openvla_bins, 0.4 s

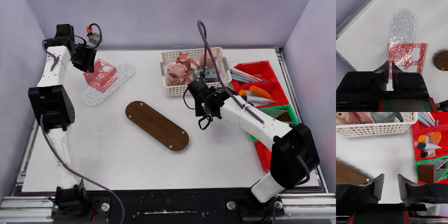R 159 -9 954, 18 -13 97, 98 -5 -19, 41. L -331 -187 1092, 31 0 95, 84 47 -27, 9. Camera 946, 0 -52 -86

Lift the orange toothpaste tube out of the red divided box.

149 111 136 124 125 187 116 128 128 128 128 128 128 0
